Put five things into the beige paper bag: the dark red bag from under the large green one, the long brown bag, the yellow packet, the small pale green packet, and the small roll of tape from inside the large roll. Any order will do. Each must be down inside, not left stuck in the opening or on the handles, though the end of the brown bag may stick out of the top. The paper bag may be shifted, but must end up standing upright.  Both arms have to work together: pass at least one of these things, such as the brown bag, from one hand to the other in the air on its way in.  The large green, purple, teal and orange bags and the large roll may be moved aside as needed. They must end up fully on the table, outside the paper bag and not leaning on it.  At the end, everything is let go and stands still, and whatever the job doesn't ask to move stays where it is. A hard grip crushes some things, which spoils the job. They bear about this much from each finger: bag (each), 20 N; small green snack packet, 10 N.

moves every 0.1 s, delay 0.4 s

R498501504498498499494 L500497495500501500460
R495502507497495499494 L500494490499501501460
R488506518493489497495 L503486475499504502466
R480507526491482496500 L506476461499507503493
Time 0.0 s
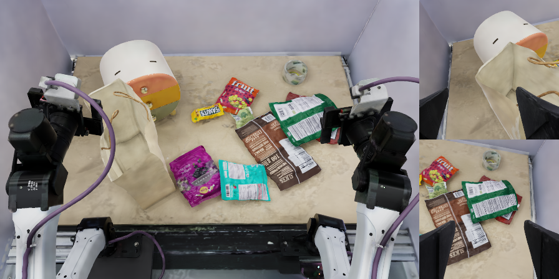C561 R578657355494531595598485511088 L420650360505519598598519491088

R468510534488474494500 L516469447500512503495
R462514538487469494500 L527472439499517503500
R456519538487466493500 L542486440496524501500
R452520536488465494500 L549498443494528499500
R449521534490464494500 L552511450489532497500
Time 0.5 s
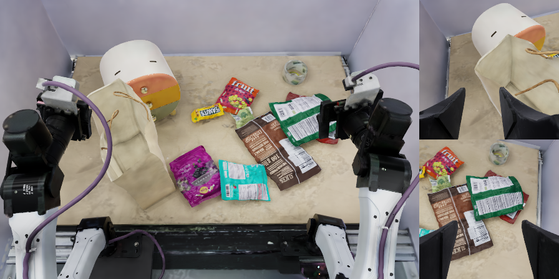C561 R576660359489538592597487518082 L420650357507524597598518489043

R446519534491463495500 L553514452488535495500
R444524536492462496500 L549515460487534496500
R442529537492461497500 L545518468486533496500
R440535536493460499500 L540525482483530498500
R438538535494460500500 L537530495481528500500
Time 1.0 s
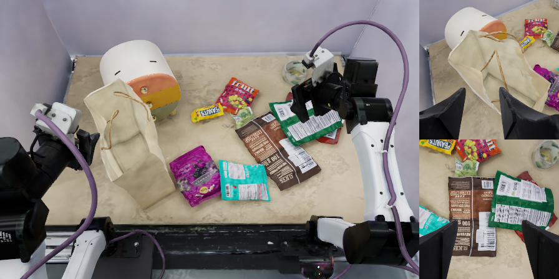C561 R560672379458561568581491558082 L434643336533526591591517462043

R436541532497460502500 L531534505481524501500
R434543529498461504500 L526537509482520502500
R434544525500463505500 L520527505487516501500
R435544524501464507500 L516516499493514500500
R437546519503466508500 L512505495498511499500
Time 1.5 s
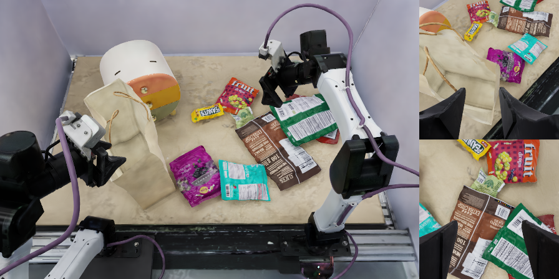C561 R539689398439571535548498588082 L449651328564540566571503430043

R439548514503468509500 L508501493500508499500
R447544504503472509500 L507500493500506499500
R453537497502475509500 L506500494500506499500
R466523491501481509500 L505500494500505499500
R475510491501485508500 L504500495500504499500
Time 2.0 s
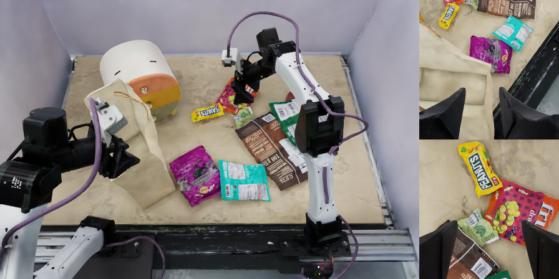C561 R516711413429570507509499600082 L454661332570550551562493422043

R484499489500490507500 L504500495500504499500
R489491491499493506500 L503500496
R491491489498495505500 L502500497
R491491489497496505500 L501500498
R492494488497496505500
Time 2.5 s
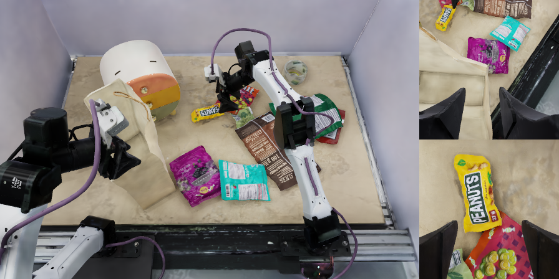C561 R503728416426566493486495599082 L455661331572550549559493420043

R492495488497496505500
R493495489497497504500
R495496491497498502500
R497495494
R499495498
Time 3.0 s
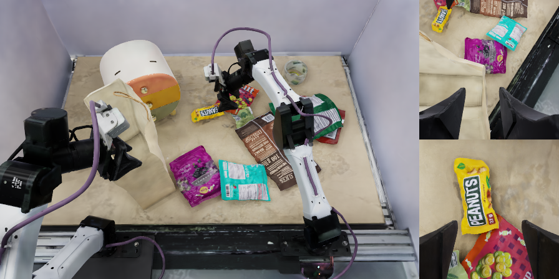C561 R502727416424565492484493598082 L456661331574549546557492418043

R501495501
R501495502
R501495503
R501495503
R501496503
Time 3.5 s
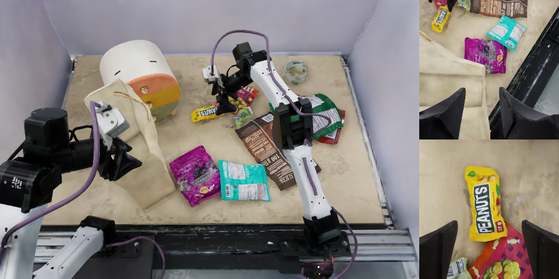C561 R500727413423562487481497598082 L456661331574549546557492418043

R501496503
R501496503
R501496503
R501496503
R501497502
R501498502
R501498501
R501498501
R501498501
hold
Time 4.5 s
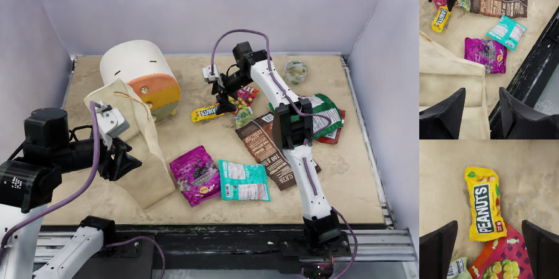C561 R500726413423562487481497598082 L456661331574549546557492418043

R500501501 L500502500
R499504501 L500503500
R497511500501499500500 L502514500
R497517499 L504520501500499500500
R497519498 L504521502
R496520498500498500500 L502515506502497500500
R494517499 L500510510503496499500
R494517498 L500509510503496499500
R494520496 L500507509503496499500
R494520494 L500505508503497499500
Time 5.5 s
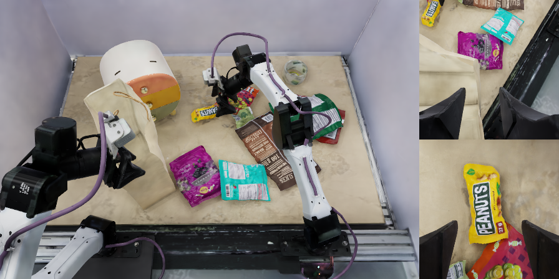C561 R500730413423562487481497598082 L457668328574551543555490417043

R494515496500497500500 L500502507503497499500
R494514497 L500502507503497500500
R495514497 L500503507503497500500
R495515496 L500504507502498500500
R495515496 L499502507502497499500
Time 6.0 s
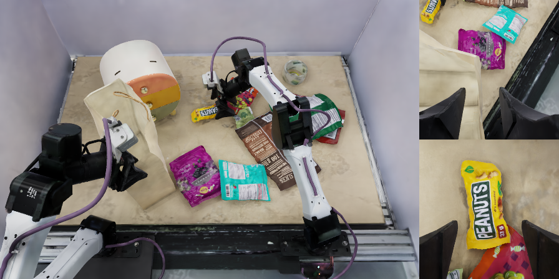C561 R499734413423562487481496598082 L457673329574551544556491418043

R496516495 L499499507502497499500
R496514495 L499497507503498499500
R497514495 L499496507502498499500
R497514494498498499494 L499496507502498499494
R497514494498498499494 L500496506502498499494
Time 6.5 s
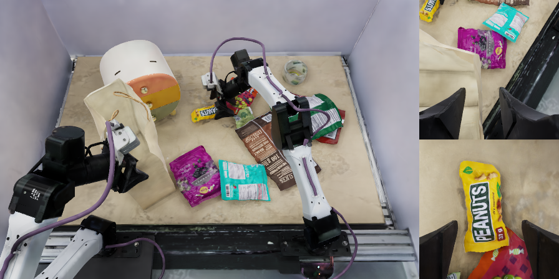C561 R498734413423562488480494598082 L457676328573551544556491418043

R497514495498499499489 L500497506502498499489
R499514495498499499489 L500498505501499499489
R500513496498500499489 L500499503500499500489
R502510499498500499489 L500500501500499500489
R501507500499500500489 L501501500499500500489
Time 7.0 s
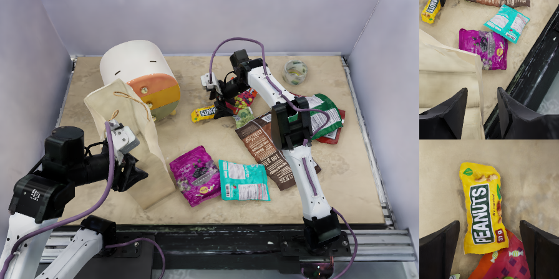C561 R498734413423562487479494597075 L457675329574550545556492418037

R501505501499500500489 L500501500499499500489
R501503501499500500489 L499501500499500501490
R501501501500500500489 L499501500499500501493
R501499501500500500489
R501498500500500500489
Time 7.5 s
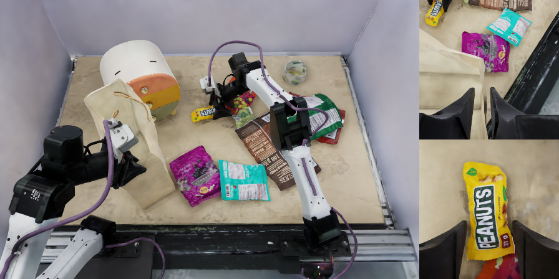C561 R497737411423562486478495597056 L457674330573549547557493418017

R501498500500501500489
R501498500499501500489
R501499500499501500494
R501499500499501500494
R500499499499500500494
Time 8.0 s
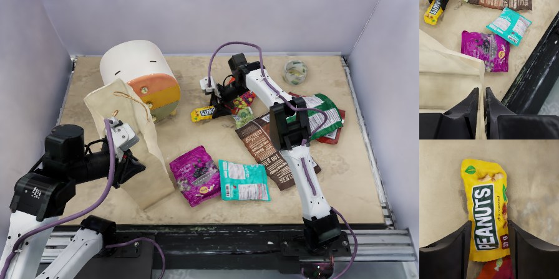C561 R497738411423562485478495597043 L457675331573550547558492419008

R500499499500500500504
hold
L500498500
L500498500
L500498500501500499495
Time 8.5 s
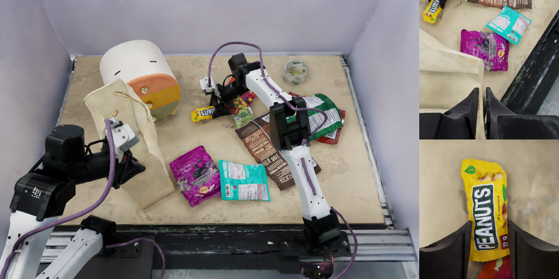C561 R497738411423562485478495597042 L457675330573550546557491419008

L500498501501500499495
L501498500
L501498500
L501498500
L501498500
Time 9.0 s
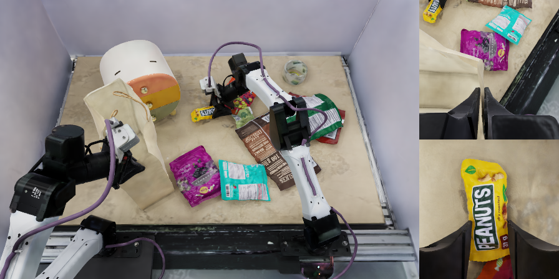C561 R497738411423562485478495597042 L457675330573551546557492419003

L501498500501500499504
L501498500
R501498500
R501498501
hold
hold
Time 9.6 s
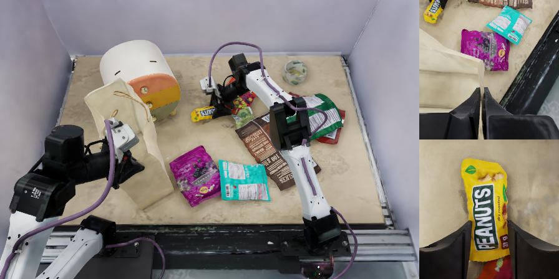C561 R497738411423562485478495597042 L457675330573550546557492419002

hold
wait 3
R500498501
R500498501
hold
hold
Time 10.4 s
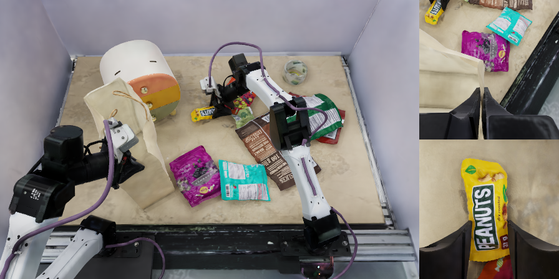C561 R497738411423562485478495597042 L457674330573550547558492419002

hold
hold
hold
R500499501
hold
R500499501
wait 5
R500494502 L500500499
R500489504 L500499500
R501473505500500502500 L501492500499501502500
R501460506499500504500 L502485500498502503500
R508454499496501505500 L508483500495506509500
R516459490491501504500 L512486500493509514500
R533472477483503502500 L515496500491511519500
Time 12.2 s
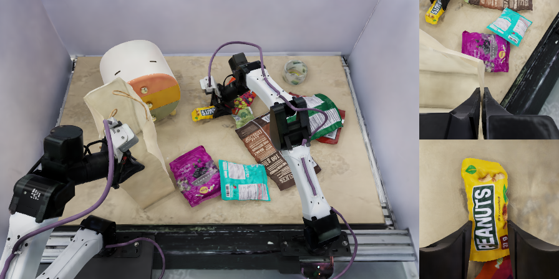C561 R498736412424563486478495597042 L457674330573549547558492419002

R542468473481505502500 L514505501490509523500
R552473463478507502500 L515511501491507526500
R557466456478508503500 L516512501493506527500
R559455450481510505500 L518515502495504528500
R557447452486511507500 L519517503496502528500
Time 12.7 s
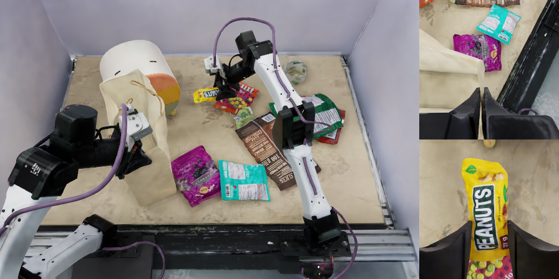C561 R500715415422562492481488597042 L463668331574556536548492413002

R556454449487512507500 L521520504496501529500
R554462448487513508500 L523524506496500529500
R551471445487514508500 L522527506497498529500
R548474444488516508500 L520527503498498527500
R530475446490514509500 L515523500500499523500
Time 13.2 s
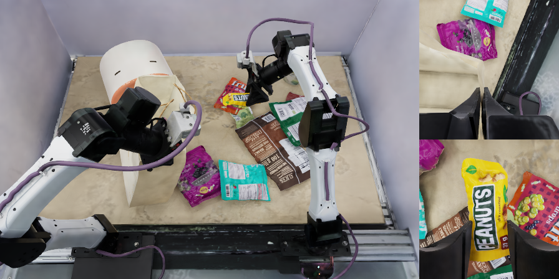C561 R528703401423563490498513599042 L477673331556581517535495407002

R513474448491511511500 L510519498501499520500
R484474453492505514500 L503513498501499516500
R463476457490501517500 L498511498501499514500
R444476460489496520500 L492507499501498511500
R431474461488493521500 L489505499501498509500
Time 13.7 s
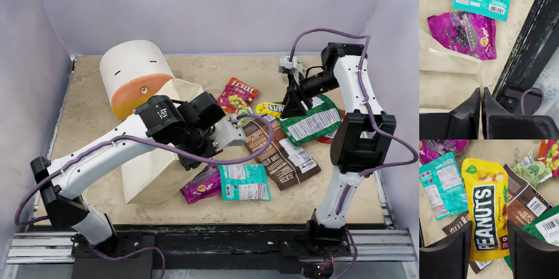C561 R551692381421562501519523596042 L491683333531594511533500406002

R434474466489492521500 L488504499501499508500
R442475470489493520500 L488504499500499508500
R460479479490496517500 L488503499500499508500
R471485485490498514500 L488503499500499508500
R481490492491499511500 L489502499501499507500
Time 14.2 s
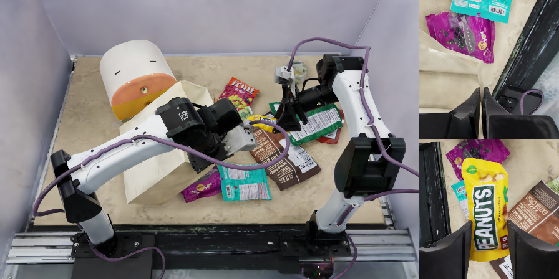C561 R541685365416554495514530594042 L494686333525596511533503406002

R486493496493500509500 L492499499501499504500
R490494499494500508500 L496497499
R491495499494500508500 L499497500
R491495498494500508500 L501497500
R491495499494500507500 L501498500
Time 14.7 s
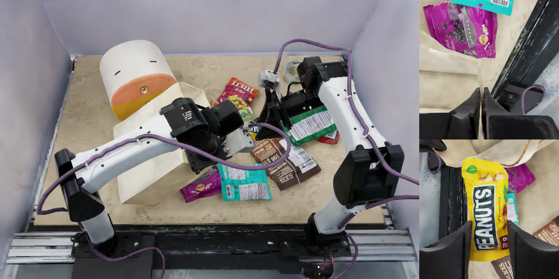C561 R527679356411544486503536593042 L492687333519598511533504406002

R492496499495500506500
R494498500496500505500
R496500501497500503500
R498502502
R500503502
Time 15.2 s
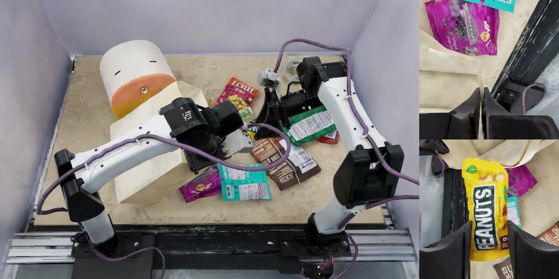C561 R526678356410541485502538593042 L491687333517598512534505406002

R500504502
R501503501
hold
hold
hold
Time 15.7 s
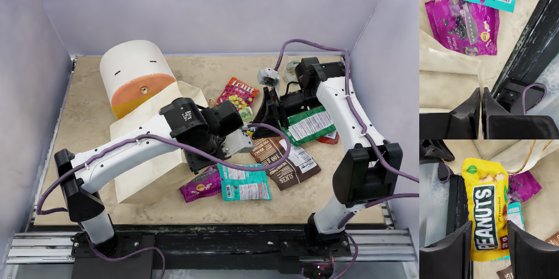C561 R525677355408536484501541591042 L491687333517598512534505406002

R498502500
R494503500
R484504500
R476504500500500499500
R466500500
R460495500503501500500
R460492502505502500500
R464492505506504500500
